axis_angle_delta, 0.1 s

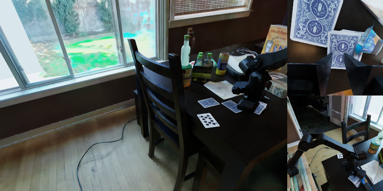R 390 -266 23, 4 -34 -94, 22 -92 34, 24. Camera 111 418 464, 76 -37 -53, -46 -88 -6

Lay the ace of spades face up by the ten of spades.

position: -0.2 0.4 -0.1; rotation: 0.61 0.75 -0.25 0.5; gripper: 2.4
